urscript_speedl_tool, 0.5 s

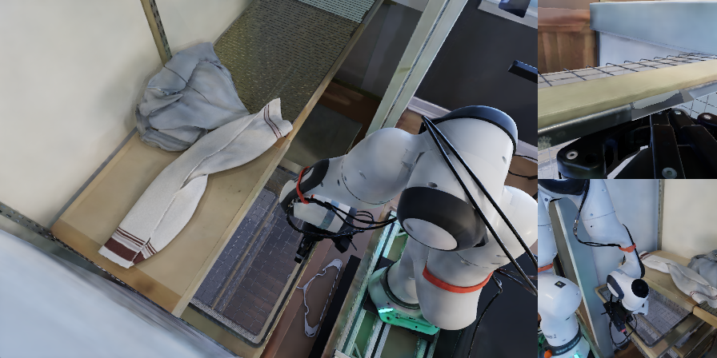R 92 1066 266, -30 84 -45, -40 -54 -74, 0. Camera 920, 0 89 45, 100 0 0

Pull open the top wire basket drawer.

speedl(in_tool([0.052, 0.000, 0.004, 0.00, 0.18, 0.11]), a=5)
rq_move(255)
